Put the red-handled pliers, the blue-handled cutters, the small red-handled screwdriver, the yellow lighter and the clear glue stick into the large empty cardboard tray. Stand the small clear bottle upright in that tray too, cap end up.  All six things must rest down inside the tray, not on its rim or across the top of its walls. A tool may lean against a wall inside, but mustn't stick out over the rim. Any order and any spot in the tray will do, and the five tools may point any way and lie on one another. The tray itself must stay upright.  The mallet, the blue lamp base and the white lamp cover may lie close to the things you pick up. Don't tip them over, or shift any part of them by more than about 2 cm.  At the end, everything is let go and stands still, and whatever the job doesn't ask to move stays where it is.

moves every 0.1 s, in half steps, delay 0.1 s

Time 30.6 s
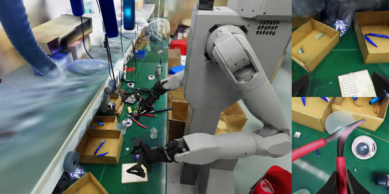C535 R487686462438574475467504594015e593662553 L482673368414550512514500599089e635652381

R434502461499498508490
R432498463499500508490
R428492464499500508490
R430492461499498506490e429498472
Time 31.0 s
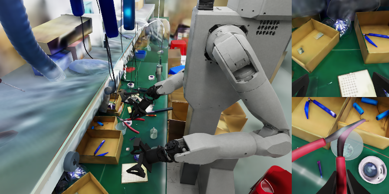C535 R475687454435572474465502594015e583663547 L482673368414550512514500599089e635652381

R432490463499498506490e430494475
R428488464499498506490
R429488466501498506490
R430488463501498506490
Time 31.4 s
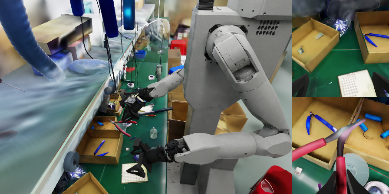C535 R463686447433569473464501593015e571663542 L482673368414550512514500599089e635652381

R430488463
R432488461499498504490
R434486461499496506490e430478477
R432488461499496506490e427474480
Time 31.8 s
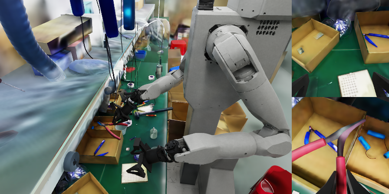C535 R450685441432568473462499593015e559661535 L482673368414550512514500599089e635652381

R427490466
R427490468501498504490
R444514461501494496490
R458538461503492490490
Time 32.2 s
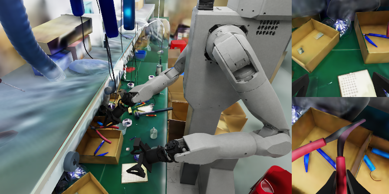C535 R438684434431567471460498591015e547656530 L482673368414550512514500599089e635652381

R471548464502490486490e444470476
R486556472504490483490e451472485
R490550483504492485490
R489542495502496488490
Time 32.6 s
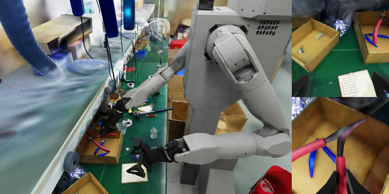C535 R435695426441574468453500588015e538652525 L482673368414550512514500599089e635652381

R498538488500494488490
R501528492501496490490e475484497
R501522492501498494490e476484501
R494514497
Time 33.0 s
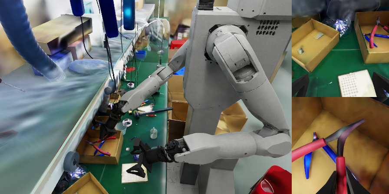C535 R435702425448579467450503586015e535650523 L482673368414550512514500599089e635652381

R488512504500502500490
R494516501500500498490
R500518498499498496490e484488504
R497514496e480484505
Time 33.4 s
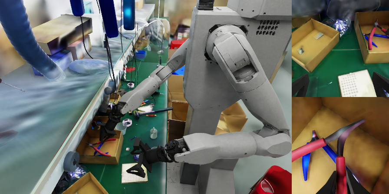C535 R434705424449580468450503586015e533649523 L482673368414550512514500599089e635652381

R494510501
R489504506500502500490
R494502503500500498514
R498502500498500498514
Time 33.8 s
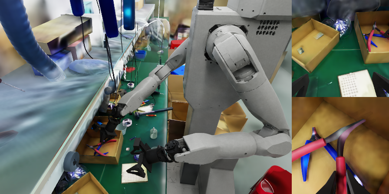C535 R434707424450580468449503586015e531647523 L482673368414550512514500599089e635652381

R498500500498500500513
hold
hold
hold
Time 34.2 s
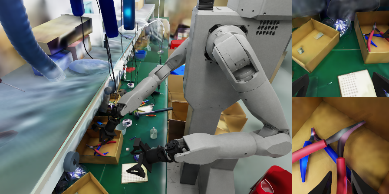C535 R434707424450580467449504586027e531647523 L482673368414550512514500599089e635652381

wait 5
R503480506501508504500
R507460509499516510500
R513448508496518513500
R523458509497516510500
R544460526499520510500
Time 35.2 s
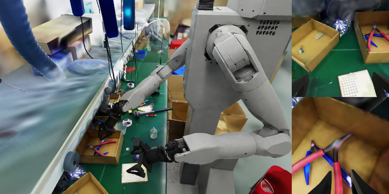C535 R433698426441576472458501591027e535649524 L482673368414550512514500599089e635652381

R558452538497524510500
R569468545497516506500e567532543
R573498548498508500500
R565506549500506498500
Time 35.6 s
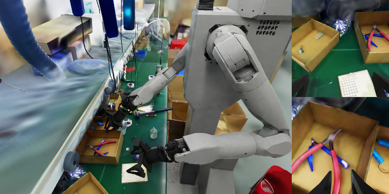C535 R443688432433571478469500595027e545655530 L482673368414550512514500599089e635652381

R564510552500506498500
R564506552500506498500e575526532
R562504550500506498500e580526525
R568514551501506496500
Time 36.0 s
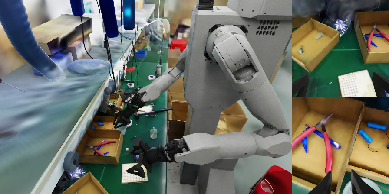C535 R453688442431570481474501597027e556659538 L482673368414550512514500599089e635652381

R573518548501504494500
R564516554503504495500
R557516559503506495500e578514525
R553516561503506495500e585514518
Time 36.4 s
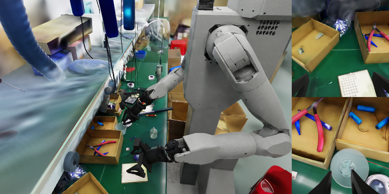C535 R465690451433572483477501597027e569661544 L482673368414550512514500599089e635652381

R559522558501506494500
R571528547501504492500
R564528554503506492500
R554520557503506492500e577502515
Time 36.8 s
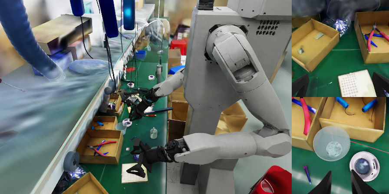C535 R476693461434574487481501598027e582663549 L482673368414550512514500599089e635652381

R552518557503508492500e584502508
R564524554503508490500
R574528540501504490500
R567526549503506490500e579492513
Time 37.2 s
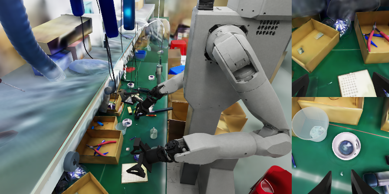C535 R485695471437577491486501599027e595662552 L482673368414550512514500599089e635652381

R561522558505508489500e581492505
R564520550503508490500
R574524536500506488500
R566524539502506488500e571486504
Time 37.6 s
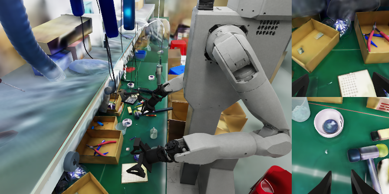C535 R495699481441581495492500600027e608661555 L482673368414550512514500599089e635652381

R551518543503506490500e566490497
R545514530501506492500
R533510505499502494500
R525508509
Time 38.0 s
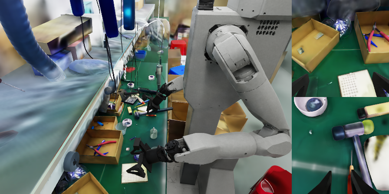C535 R504702488445584498496500600027e619658556 L482673368414550512514500599089e635652381

R520506515501502496500e531496490
R521504517e534496485
R524508511
R526510496497500494500
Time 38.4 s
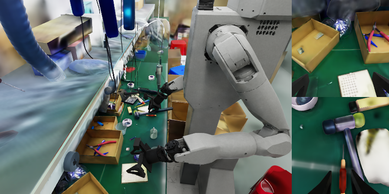C535 R506702492446584500498499600027e623657555 L482673368414550512514500599089e635652381

R519506505
R515504508e524498485
R516504510501502496500e526498482
R515506506
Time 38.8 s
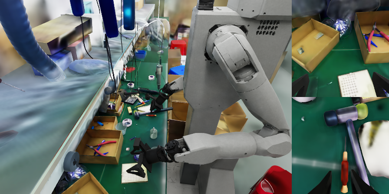C535 R509703492448585499498500600027e626657554 L482673368414550512514500599089e635652381

R511502492
R504500497
hold
hold
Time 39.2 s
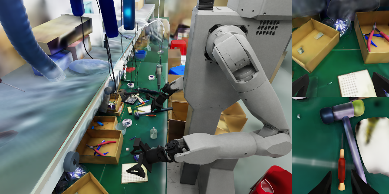C535 R510703493449586500499499600027e628657553 L482673368414550512514500599089e635652381

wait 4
R502526502
R506550503
R505550503
R497536508
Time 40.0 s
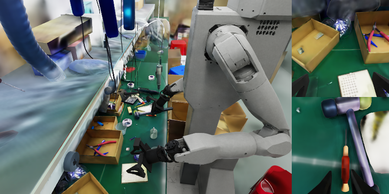C535 R512709492450587499499500600027e629657553 L482673368414550512514500599089e635652381

R491518505e506504487
R491508505e510504482
R494504501
R502510498
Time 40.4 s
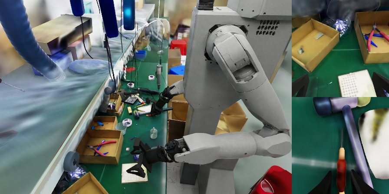C535 R510712494449586500499500600027e629657552 L482673368414550512514500599089e635652381

R502508498500498500473
R498504502500500502473
R498500500500500502486
R498500502500500500488
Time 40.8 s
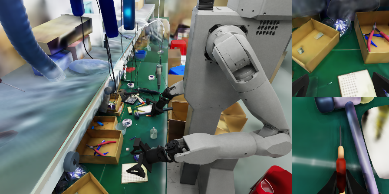C535 R510713493449586499499500600013e629657551 L482673368414550512514500599089e635652381

R498502502500500500488
R498500502500500500488
R504462501
R510424503
R510416499e531498475
R510436497e528500470
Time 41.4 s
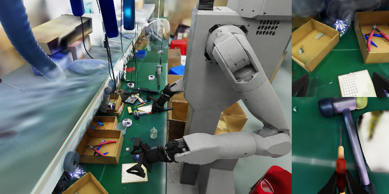C535 R512705494449586499499500600013e631657551 L482673368414550512514500599089e635652381

R509472493
R507492493
hold
hold
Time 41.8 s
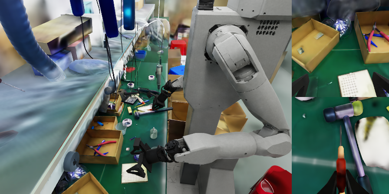C535 R513699493449586499499501600013e634657547 L482673368414550512514500599089e635652381

hold
R479494481499494504490
R456488460497488506490
R442482448495484511490
R431478453496488513490
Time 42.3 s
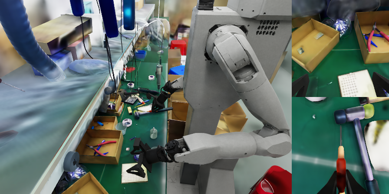C535 R510699487448585495493502600013e630658547 L482673368414550512514500599089e635652381

R433480455497488510490
R437484452497488508490
R438480446495488509490
R436480448495488509490
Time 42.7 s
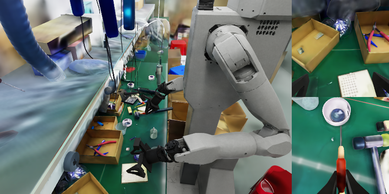C535 R499696478444582488484504599013e618662545 L482673368414550512514500599089e635652381

R438482450495488507490
R436482450495490507490
R435482451497490506490e418510493
R438482448497490506490e415506498
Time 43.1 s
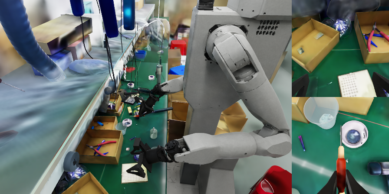C535 R489694470442580482478506597013e608665543 L482673368414550512514500599089e635652381

R436480450497492505490
R431482455497494505490
R436482446495492505490e419502483
R439482442497492505490e415496488
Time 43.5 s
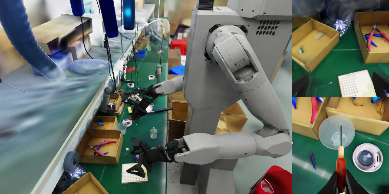C535 R478692459442578476471507595013e592666540 L482673368414550512514500599089e635652381

R438482446497494505490
R433482455497496505490
R436482446496494503490
R439486442498494500490e412486478
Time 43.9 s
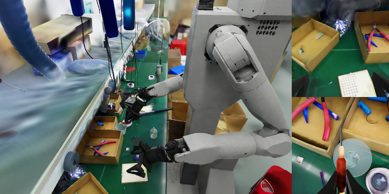C535 R469691450442577473467508594013e580666536 L482673368414550512514500599089e635652381

R441486442498494500490e411482482
R436484446502496500490
R427486454506498499490
R438488444504498497490e417476455
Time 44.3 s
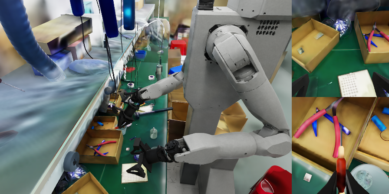C535 R458690439445578471463508592013e564663530 L482673368414550512514500599089e635652381

R447500439509498493490e416472449
R446510447514498488490
R448526461516500488490
R464532461510498488490
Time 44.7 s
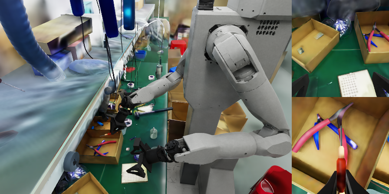C535 R448694429451584477462503593013e550659520 L482673368414550512514500599089e635652381

R476536473509496491490e443470482
R483534482507496491490e443468498
R478516499505500495490
R471504508
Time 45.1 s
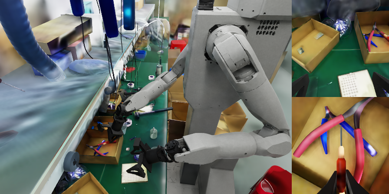C535 R447702423460589480459502591013e541654514 L482673368414550512514500599089e635652381

R484510498502502500490e465478511
R495516491e462474515
R490510497
R477500507500502502490
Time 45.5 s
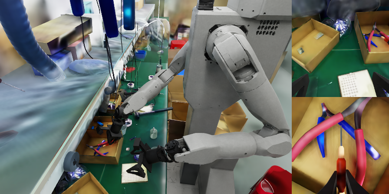C535 R446705422461590482459501591013e536651515 L482673368414550512514500599089e635652381

R485508506e471478512
R492512501e467476513
R488504502502500502490
R483494506502502502515
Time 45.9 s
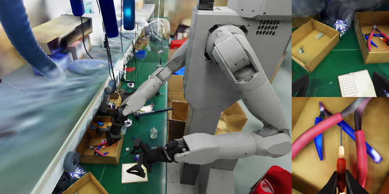C535 R445708422462591482459501591013e532648517 L482673368414550512514500599089e635652381

R490494501500500500515e488490504
R494496501500500500513e491492505
R492494501
R492494499
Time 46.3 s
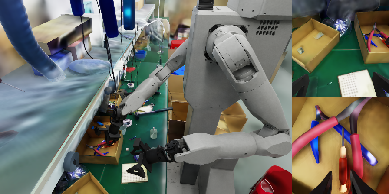C535 R444707422462591483459500591026e531647517 L482673368414550512514500599089e635652381

R494496501
R496498501
R496496501
hold
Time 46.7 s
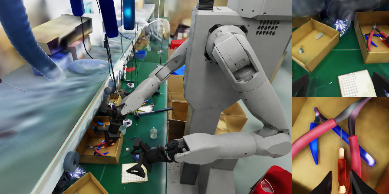C535 R443707423461591483459500591026e530647517 L482673368414550512514500599089e635652381

hold
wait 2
R510472503495506509500
R521444505492512517500
R531434506491514519500
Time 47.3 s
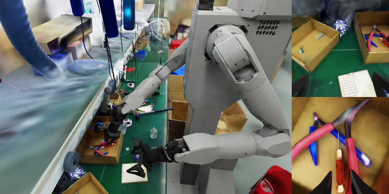C535 R442703423456588483463499593026e531647519 L482673368414550512514500599089e635652381

R541454517493512519500 L498506531500506498500
R544460524493510519500e537520549 L496510561499512496500
R541464533494510517500e549524544 L494512576501516494500
R539478549496508517500 L492506572499516496493e488508498
